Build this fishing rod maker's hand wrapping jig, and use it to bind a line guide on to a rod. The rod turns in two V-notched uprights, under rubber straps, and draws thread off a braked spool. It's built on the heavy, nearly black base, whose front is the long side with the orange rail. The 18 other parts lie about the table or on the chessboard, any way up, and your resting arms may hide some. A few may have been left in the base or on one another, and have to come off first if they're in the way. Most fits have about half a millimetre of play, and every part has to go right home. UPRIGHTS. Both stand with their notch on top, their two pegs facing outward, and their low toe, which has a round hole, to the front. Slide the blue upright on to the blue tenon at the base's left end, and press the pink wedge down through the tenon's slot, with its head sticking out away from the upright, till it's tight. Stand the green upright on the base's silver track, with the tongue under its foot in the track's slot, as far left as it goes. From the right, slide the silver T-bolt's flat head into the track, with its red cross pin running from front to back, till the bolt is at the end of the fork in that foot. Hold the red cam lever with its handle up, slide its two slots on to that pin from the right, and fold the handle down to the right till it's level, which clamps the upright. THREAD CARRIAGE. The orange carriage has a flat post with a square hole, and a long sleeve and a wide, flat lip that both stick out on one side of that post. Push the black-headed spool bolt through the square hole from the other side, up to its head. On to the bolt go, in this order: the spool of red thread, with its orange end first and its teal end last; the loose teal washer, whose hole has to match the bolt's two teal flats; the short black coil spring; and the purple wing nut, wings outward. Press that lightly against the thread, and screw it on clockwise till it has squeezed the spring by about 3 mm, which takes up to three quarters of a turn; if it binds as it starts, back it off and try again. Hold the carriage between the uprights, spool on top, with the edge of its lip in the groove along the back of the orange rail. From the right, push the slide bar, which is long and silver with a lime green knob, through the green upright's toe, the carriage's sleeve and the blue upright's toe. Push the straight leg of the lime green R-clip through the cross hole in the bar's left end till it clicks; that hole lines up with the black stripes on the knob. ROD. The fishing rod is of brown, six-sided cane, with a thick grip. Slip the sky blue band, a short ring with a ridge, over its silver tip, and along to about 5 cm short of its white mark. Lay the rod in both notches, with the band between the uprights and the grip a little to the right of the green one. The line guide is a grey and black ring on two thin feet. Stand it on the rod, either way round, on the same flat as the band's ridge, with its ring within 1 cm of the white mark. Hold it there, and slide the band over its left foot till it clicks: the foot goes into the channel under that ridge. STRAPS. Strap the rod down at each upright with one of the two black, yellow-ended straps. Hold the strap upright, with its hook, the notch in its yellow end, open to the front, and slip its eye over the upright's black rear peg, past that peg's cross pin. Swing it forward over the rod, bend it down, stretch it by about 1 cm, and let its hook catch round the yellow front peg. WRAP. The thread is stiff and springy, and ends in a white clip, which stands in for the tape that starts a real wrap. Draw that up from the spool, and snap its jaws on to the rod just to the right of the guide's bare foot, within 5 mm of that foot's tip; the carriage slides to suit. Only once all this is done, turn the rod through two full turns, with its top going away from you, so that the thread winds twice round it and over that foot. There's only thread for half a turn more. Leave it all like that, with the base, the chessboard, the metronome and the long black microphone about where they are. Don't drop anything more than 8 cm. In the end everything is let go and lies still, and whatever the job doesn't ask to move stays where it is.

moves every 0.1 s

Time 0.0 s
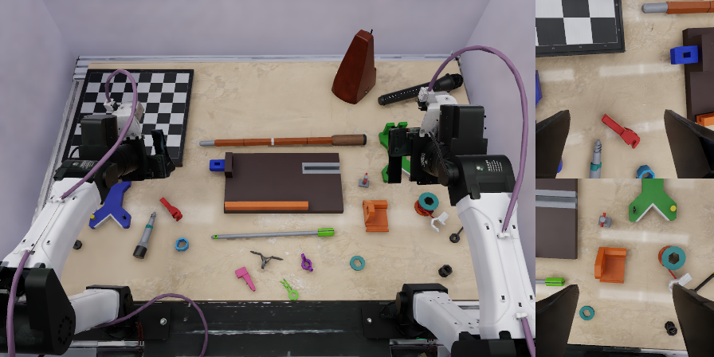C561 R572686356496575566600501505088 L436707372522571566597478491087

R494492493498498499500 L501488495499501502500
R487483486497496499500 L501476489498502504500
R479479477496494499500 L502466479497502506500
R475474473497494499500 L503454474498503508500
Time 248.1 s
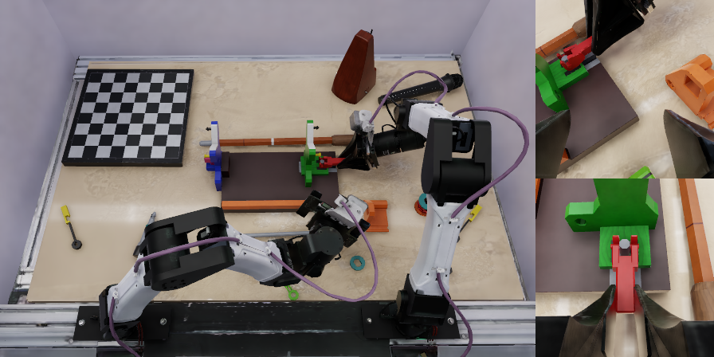C561 R541730386407536500501503600015 L540723354545519587585522452086

R495500500501501505490
R495500500501501505490
R495500500500501505490
R496500499500501505490
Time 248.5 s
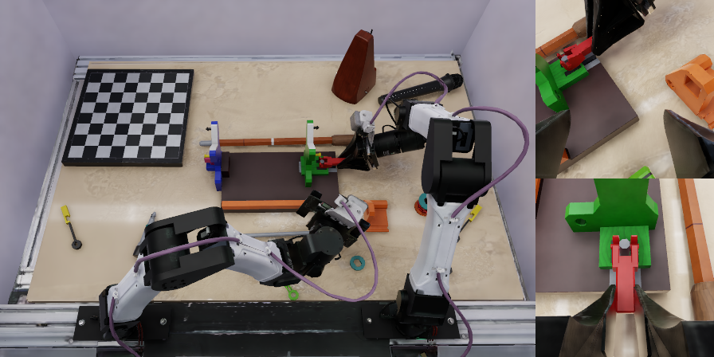C561 R541730386406535500501503600015 L540723354545519587585522452086

R497500499500501504490
R497499500
R497499500
R497499500
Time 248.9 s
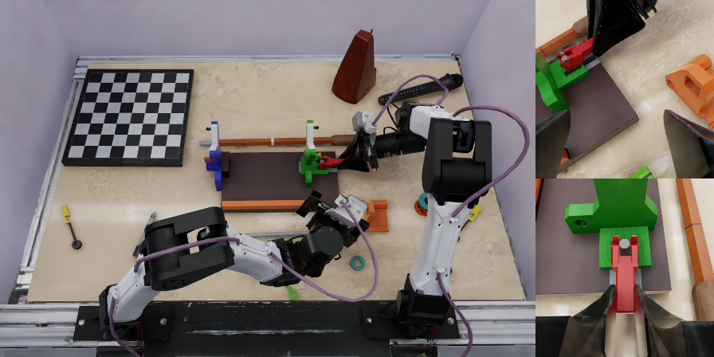C561 R541731385405532501502503600015 L540723354545519587585522452086

R498499500
R498499500
R498499500
R498499500
R498499500
R498499500
R498499500
R499500500 L486501498497498501466
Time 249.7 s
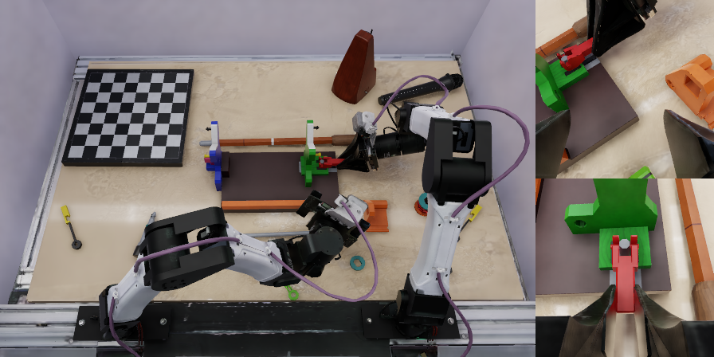C561 R541731385405532501502503600015 L540723354545519587585522452086

R500500499 L472501496494497501466
R500500499500500500524 L472501496494497501476
R500500499499500500524 L480497498496497499500
R500500499499500500521 L493496501498498498500
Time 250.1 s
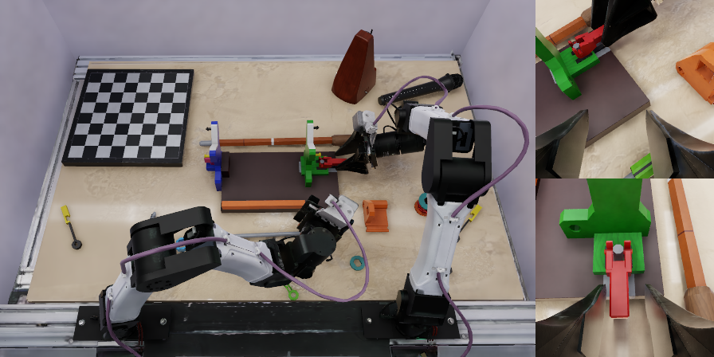C561 R540729387404529503502499600037 L535722352544522587585521452052

R503503495497500497500 L494502501
R505506494496500496500 L494503501
R506506493496500495500 L494503501
R505506493496500496500 L494503501
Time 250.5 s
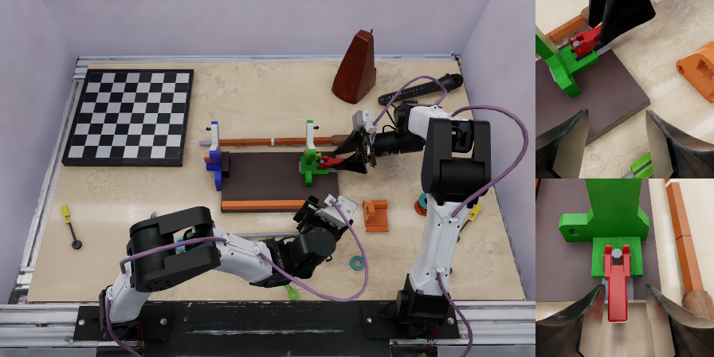C561 R540729387404528503502498600038 L535723352543523587585521452052

R508503493496500496500 L481502497496498501500
R509499494496500496500 L468500494493496500500
R511495496498499497500 L458497491491496500500
R510495500 L470495495493496499500
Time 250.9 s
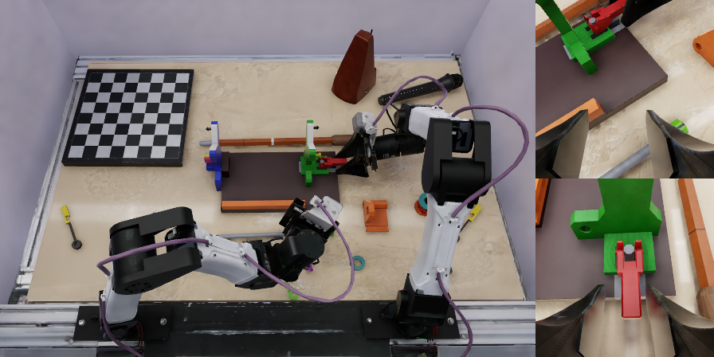C561 R541730384405530501502504600038 L525723349541529586586519453052

R513491504502500497500 L469499496492496500500
R515488505503500498500 L465506495491496501500
R517486505503500498500 L454511492489495504500
R515487506503500498500 L465507494491496502500
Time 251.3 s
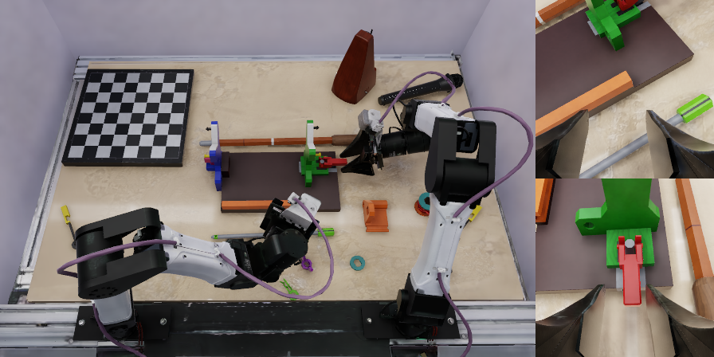C561 R543727384405530501502504600038 L515722347538535586588516455052

R514488505502499498500 L468504494491497501500
R513489503 L465507492490497502500
R514488503 L455511490488497504500
R513491502 L465508493491497503500
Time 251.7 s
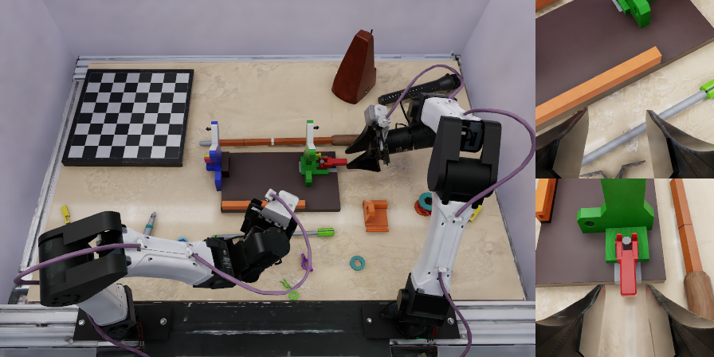C561 R546724385405531501502503600038 L503721345534542584590512458052

R514490500500504497500 L465507492491497503500
R514489499499509496500 L463509490490497504500
R516486498498513494500 L454511488488497505500
R514483501501511494500 L464509491490498504500
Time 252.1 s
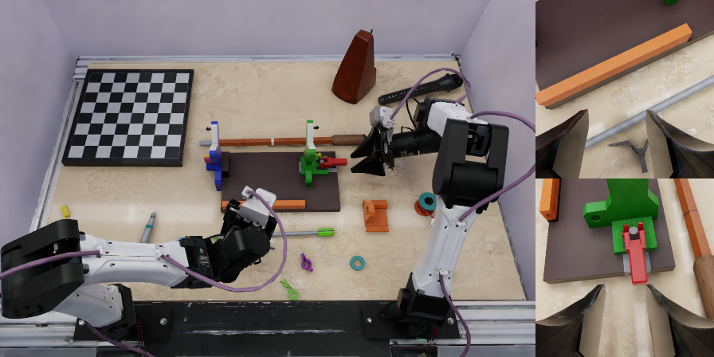C561 R549723382406532506509509599038 L492720342531548582591508460052

R515478506503512493500 L464509491490498504500
R516481506502513494500 L462512489490498505500
R518484500499515493500 L453513486488497506500
R516486502500512494500 L463510489490498505500
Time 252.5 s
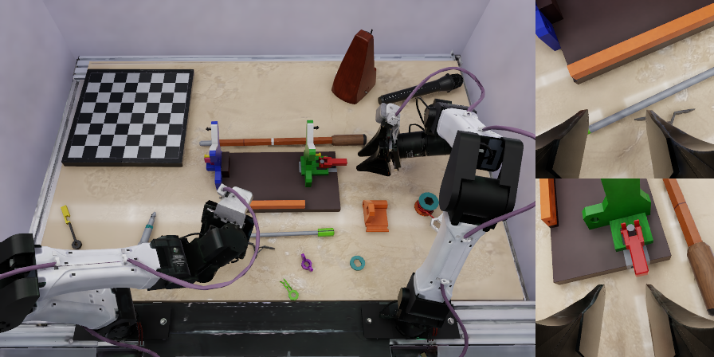C561 R552719381408536516521511597038 L481719340529554579593505463052

R516484503501513494500 L464509489490498505500
R516484502501514494500 L461512487489498507500
R518484498499516493500 L453513485488498508500
R516484502501513493500 L462511487490499507500
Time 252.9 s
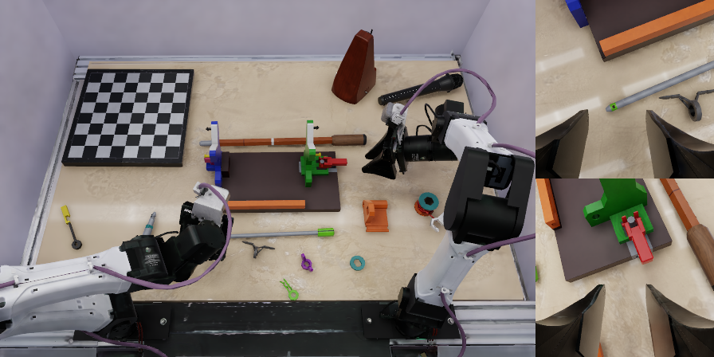C561 R555716378412541525533515593038 L470718337526559576594502466052

R517482504502514493500 L462510486489499507500
R517485501501515493500 L460513485488499508500
R519486497499517493500 L452513483486499508500
R517485501501514494500 L462511486489500507500
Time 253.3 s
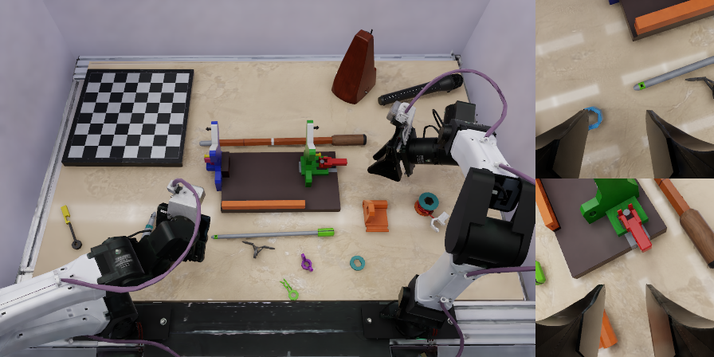C561 R559712375417545534545516588038 L459717335523564573596499471052

R517483502502514494500 L462512484488502508500
R518485500501515493500 L462514482487503510500
R520485496499517493500 L454514481485502510500
R517485500501514493500 L465512483487503509500
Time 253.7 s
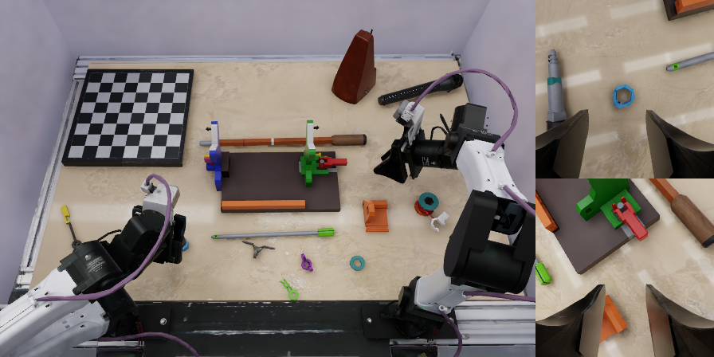C561 R562709373424549542556517581038 L446717333518570570597498477052

R518484500501514493500 L466511482486505508500
R518487499500515493500 L467511482485506507500
R521486496499517493500 L460510482483504506500
R518487498501514493500 L474504486488506504500
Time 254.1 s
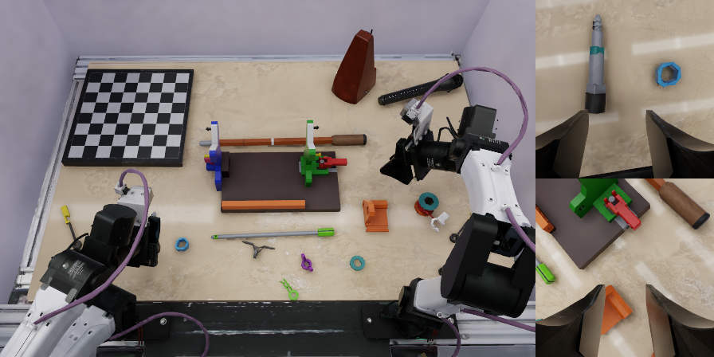C561 R565705371432554549566516574038 L432721330508578562599500487052

R520484496500517493500 L482507488486510503500
R523483492498521492500 L487508492485512501500
R527480488496525491500 L489505497489509500500
R529476487496527490500 L496500500493508500500
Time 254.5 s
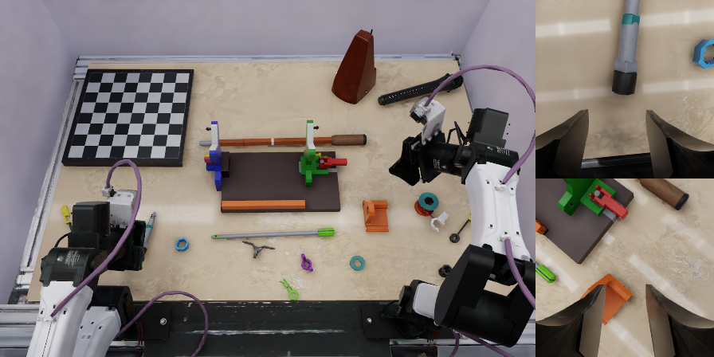C561 R570700367444559558578514561038 L425725326505586550599501489052

R530476486495528491500 L507494503499512499500
R531477487494529491500 L509492504501511498500
R532474488494530491500 L507492504500508499500
R533469490496530489500 L506492504500507499500
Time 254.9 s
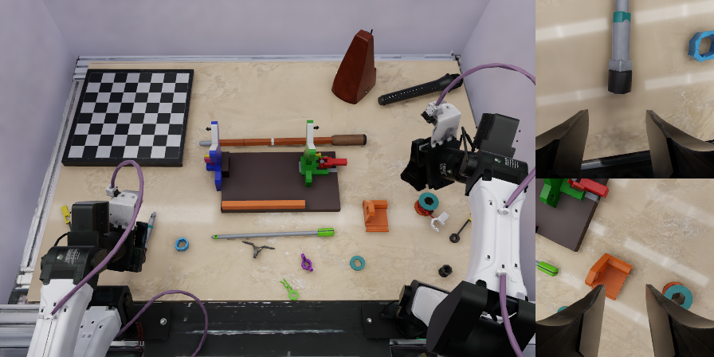C561 R575696360462568563591514540038 L426724326509586550598500482052

R532467491497528489500 L505493504500505499500
R530469492499526490500 L503496503500503499500
R526473494499522491500 L502499501
R521479498501517492500
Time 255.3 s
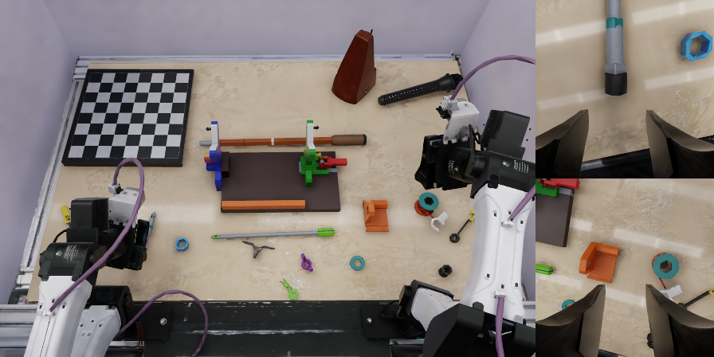C561 R581691356480574564598510519038 L427723327511586549598500478052

R519479500502514492500
R518479501503512493500
R517476502504512493500
R516475503505511492500
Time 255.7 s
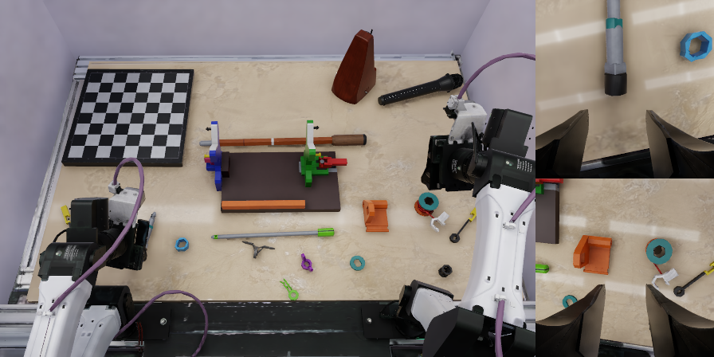C561 R584690354488577562599508509038 L427723327511586549598499478052

R516475503506511492500
R516475503506510492500
R514476504506509493500
R512477507507507493500
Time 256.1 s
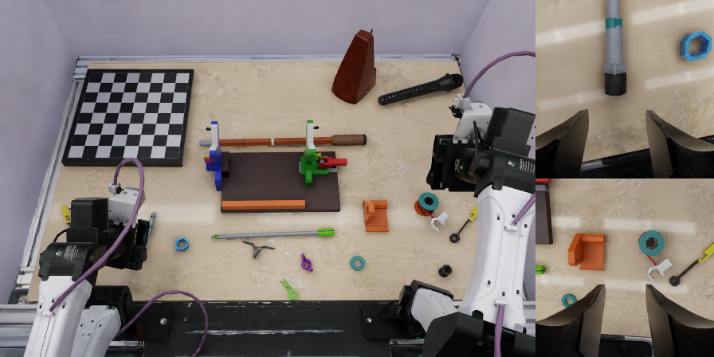C561 R586689352494579561600506502038 L427723327511586549598499478052

R511480508507505494500
R509481509507503494500
R509481509508503494500
R509480509508503494500
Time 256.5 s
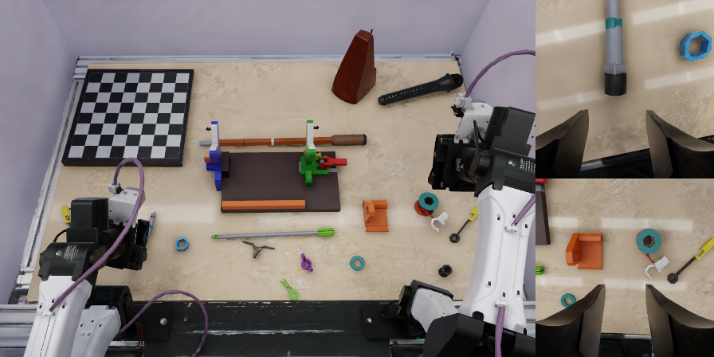C561 R586688352497579561600504500038 L427723327511586549598499478052

R508482509508502495500
R506486508506501497500
R504492507504500498500
R503497505
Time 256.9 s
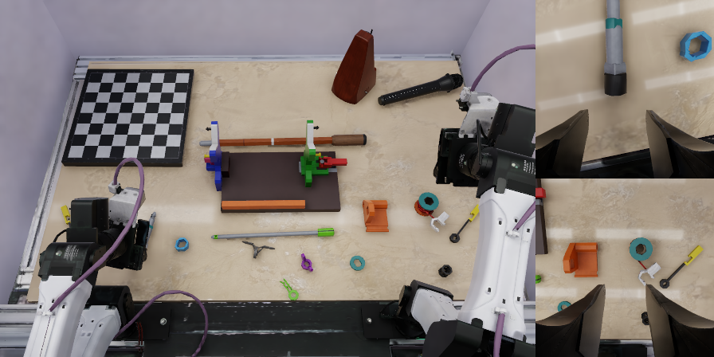C561 R588683354500575566600501499038 L427723327511586549598499478052

R502500503
R501502502
R500502501
R500502500
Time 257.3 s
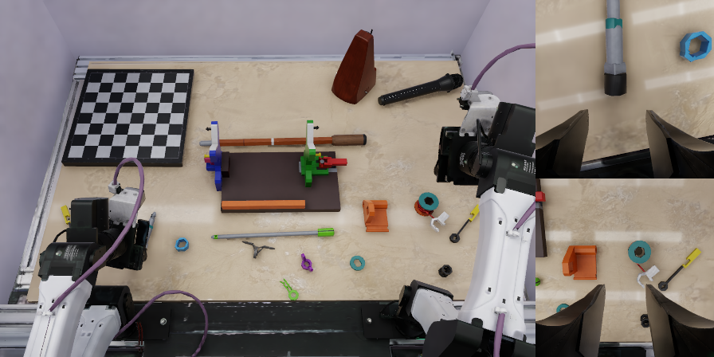C561 R588683354500575566600501499038 L427723327511586549598499478052

R500502500
hold
hold
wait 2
L500510503
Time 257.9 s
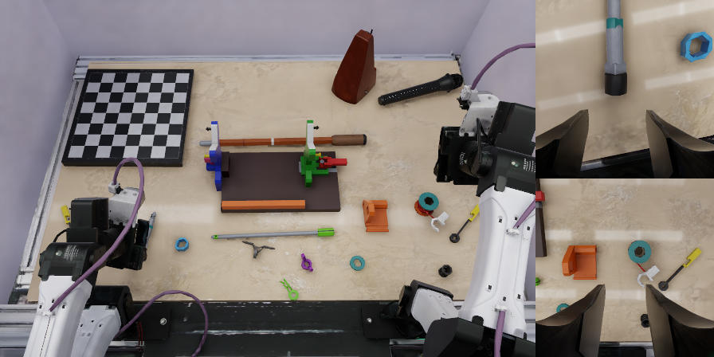C561 R588684354500575566600501499038 L427723327511586549598500479052

L501519506499500501500
L501520506
L502526503
L500525503499500501500
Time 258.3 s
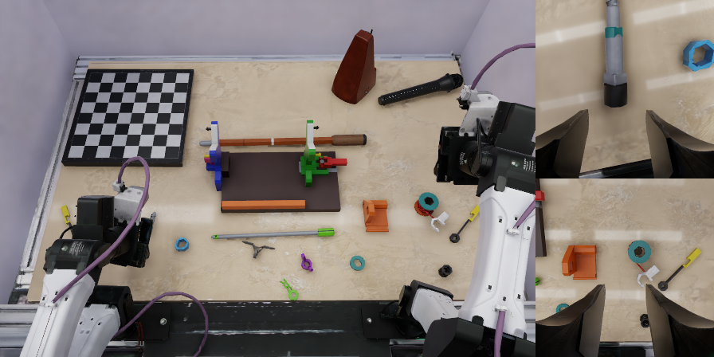C561 R588684354500575566600501499038 L427726329511586549597500478052

L500525503
L500523502
L500519501
L500517501
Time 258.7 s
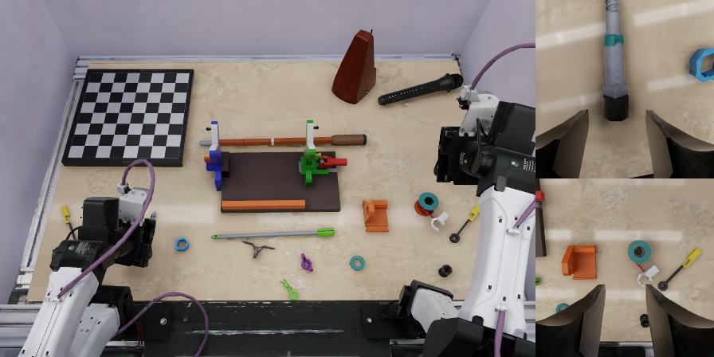C561 R588684354500575566600501499038 L428730331511586550597501478052

L500517500
L500519498
L500520498
L500519497
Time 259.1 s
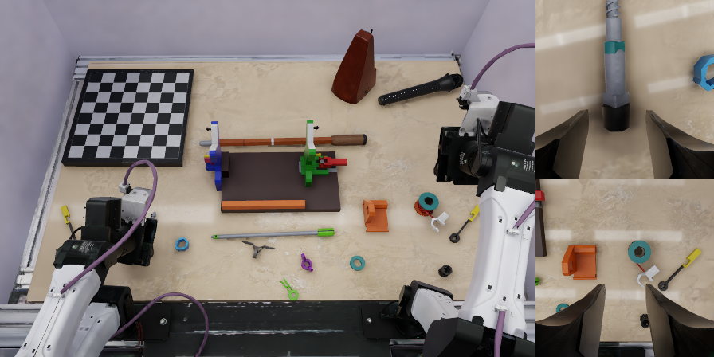C561 R588684354500575566600501499038 L428733332511586550597501478052

L500515497
L500512496
L500511495
L500511494
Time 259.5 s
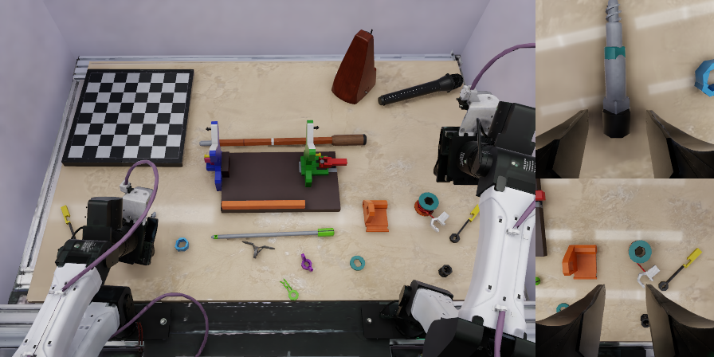C561 R588684354500575566600501499038 L428733333511585551597501478052

L500511493497500501500
L499510493497500501500
L499506496
L499503498
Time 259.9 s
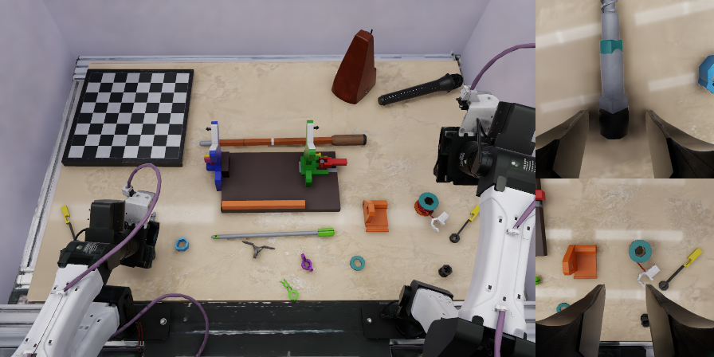C561 R588684354500575566600501499038 L428736332510586549597501477052

L499502498
L499502498
L499502498
L500502498
L500502498
L500502498
L500502498
L500502498
L500502498
L500502498499500500460
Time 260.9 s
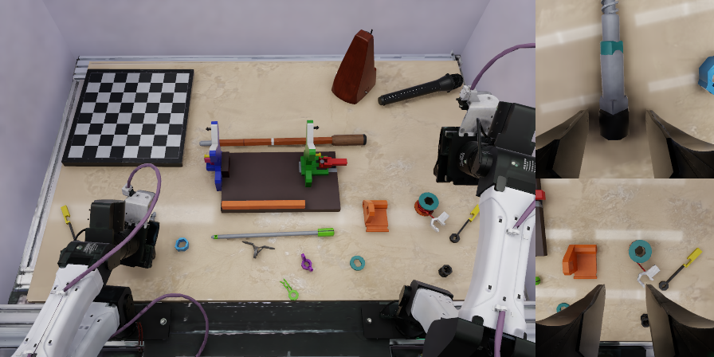C561 R588684354500575566600501499038 L428736332511586549597501478047

L500502498499500500460
L499501498499500501471
L498501497499500501489
L498501497499500501489
L498501497499500501489
L498493497
L498486497
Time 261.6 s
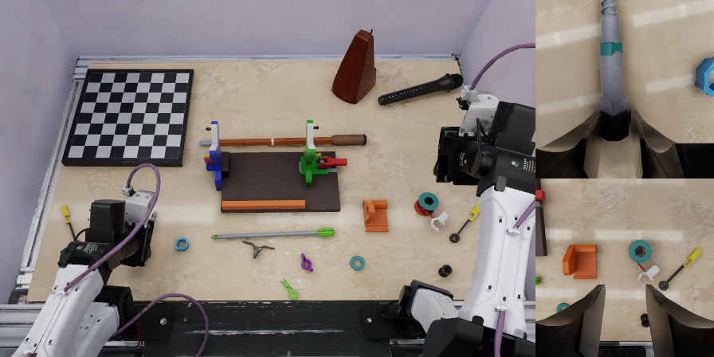C561 R588684354500575566600501499038 L429736332511586550598500478025

L498478497
L499471499
L501472504
L503473511506501499490
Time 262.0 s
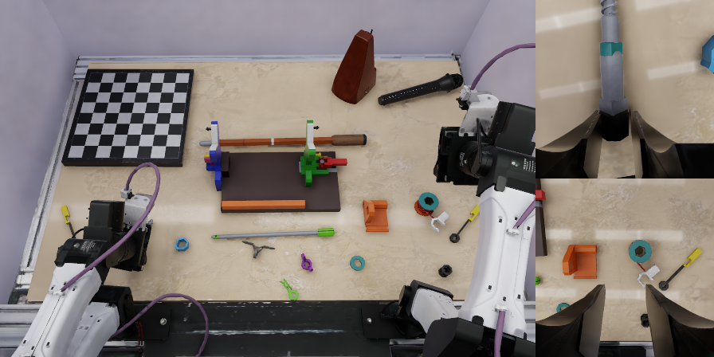C561 R588684354500575566600501499038 L427735327508590543598501479025

L504476515507501498490
L504478516508501498490
L505477518509501498490
L505477519509502498490
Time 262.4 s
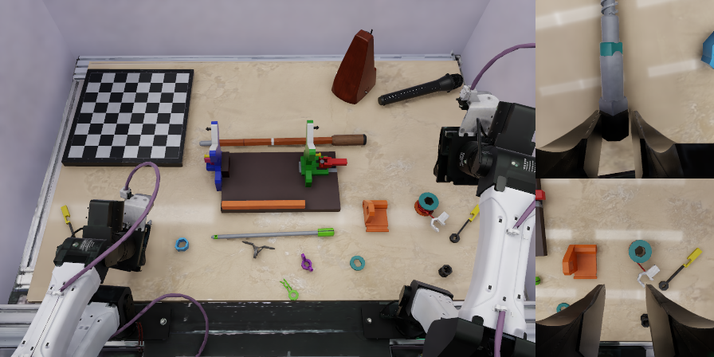C561 R588684354500575566600501499038 L427733327507590543598502479025

L505479517509501498490
L504486512507501498490
L503494507504501498490
L502498504
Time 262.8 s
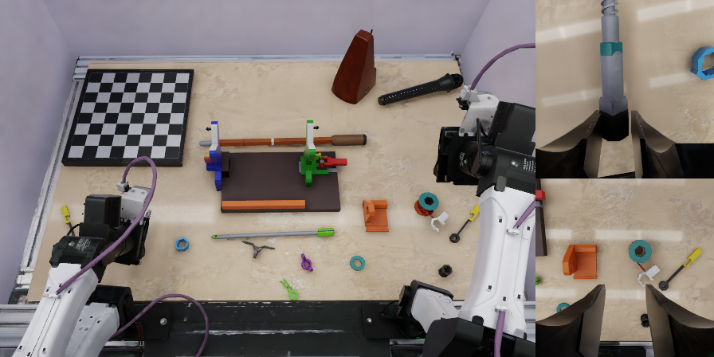C561 R588684354500575566600501499038 L427729330508587548598502479025

L502499503
L502499503
L501499502
hold
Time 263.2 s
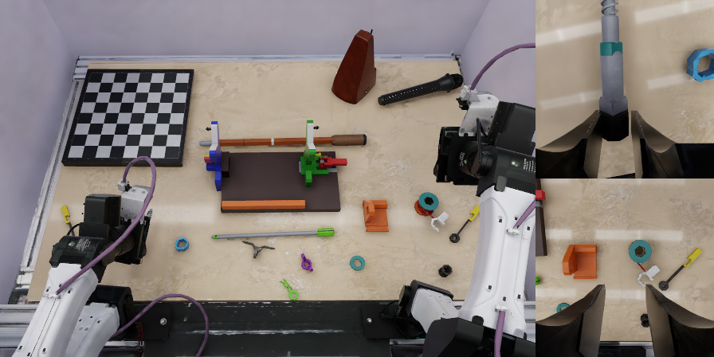C561 R588684354500575566600501499038 L428729331510587548598501478025

hold
hold
hold
R497508499498508503540 L507491503506502501490
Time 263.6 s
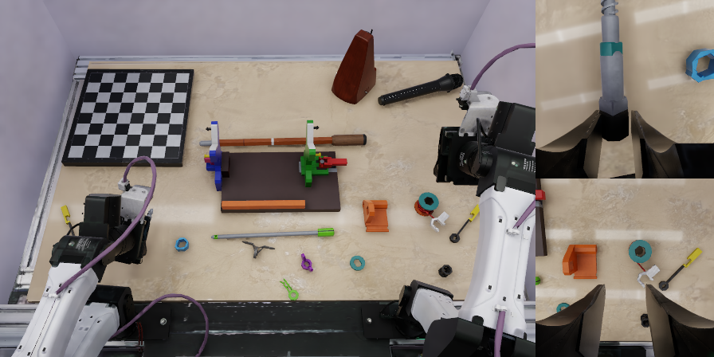C561 R588684354500575566600501499038 L428729331510587549597501477025

R493515499495515505540 L514482505513504502490
R492521499493521507538 L525476508519505502490
R493527498491524508511 L532474511522503502490
R499527497491522507507 L522481510517497501490
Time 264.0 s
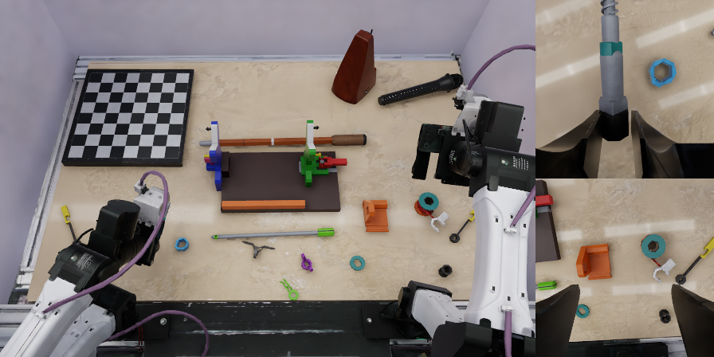C561 R584686354503578562599507487086 L439723332519578560592507462025

R500527497491523506500 L521485513516493501490
R499527497491523506500 L521485517517490500490
R498527497492521506500 L523485518518491501490
R498528496491522506500 L529483520520493499490
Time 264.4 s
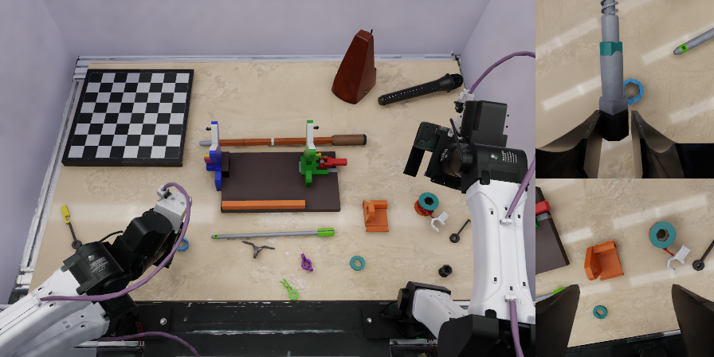C561 R582690354507582557595512472086 L447720332521572567590513458025

R499528496491522506500 L529479523522491498490
R498527496491522505500 L529476524523491497490
R497528495490522505500 L534475523524493497490
R497529494490523505500 L535473524525494496490
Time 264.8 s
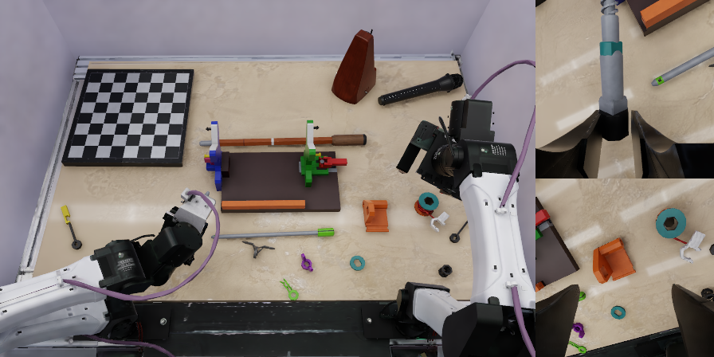C561 R580694354510585551588517456086 L458718336521562576588521458025

R498528493490521504500 L533472523524495495490
R498529491489522505500 L535470523525496495490
R497529490489523505500 L536468522526497495490
R497528489489521504500 L533467520524498496490
